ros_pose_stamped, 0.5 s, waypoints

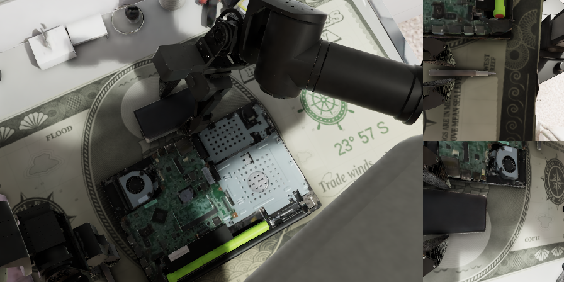R 446 26 15, -2 57 -82, 100 2 0, 74. L 233 248 15, -18 -2 -98, -8 100 0, 19. Camera 162 67 870, 23 -10 -97, -41 -91 0
right_pose: {position: {x: 0.4457, y: 0.0263, z: 0.0153}, orientation: {x: -0.667, y: -0.682, z: -0.208, w: 0.215}}
right_gripper: {position: 0.0736}
left_pose: {position: {x: 0.2334, y: 0.2485, z: 0.0146}, orientation: {x: 0.040, y: -0.995, z: 0.004, w: 0.088}}
left_gripper: {position: 0.0193}

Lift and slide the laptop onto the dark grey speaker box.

right_pose: {position: {x: 0.4459, y: 0.0273, z: 0.0173}, orientation: {x: -0.668, y: -0.682, z: -0.208, w: 0.215}}
right_gripper: {position: 0.0793}
left_pose: {position: {x: 0.2342, y: 0.2487, z: 0.0147}, orientation: {x: 0.040, y: -0.996, z: 0.005, w: 0.084}}
left_gripper: {position: 0.0257}
